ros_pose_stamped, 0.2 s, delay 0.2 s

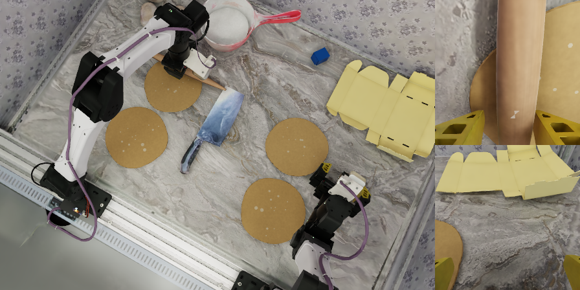R 375 -332 68, 89 -14 -44, -13 -99 5, 93. L 462 223 22, -1 0 -100, -100 -3 1, 39. Camera 104 -94 1062, 18 10 -98, 48 -88 0
right_pose: {position: {x: 0.3754, y: -0.3319, z: 0.0684}, orientation: {x: 0.847, y: -0.042, z: 0.526, w: 0.058}}
right_gripper: {position: 0.0930}
left_pose: {position: {x: 0.4618, y: 0.2233, z: 0.0219}, orientation: {x: 0.716, y: -0.698, z: -0.005, w: 0.003}}
left_gripper: {position: 0.0391}

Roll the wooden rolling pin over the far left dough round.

right_pose: {position: {x: 0.3755, y: -0.3319, z: 0.0686}, orientation: {x: 0.847, y: -0.042, z: 0.527, w: 0.058}}
left_pose: {position: {x: 0.4602, y: 0.2228, z: 0.0254}, orientation: {x: 0.720, y: -0.694, z: -0.003, w: 0.003}}
left_gripper: {position: 0.0202}
